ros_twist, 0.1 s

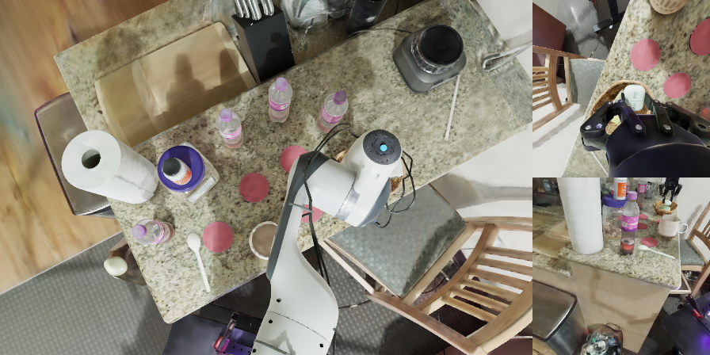R 683 -79 99, -5 -3 -100, 35 93 -4, 45. Camera 487 80 1079, 16 5 -99, 28 -96 0

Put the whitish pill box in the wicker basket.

twist: {linear: {x: 0.084, y: -0.115, z: -0.036}, angular: {x: -0.01, y: -0.11, z: 0.08}}
gripper: {position: 0.005}
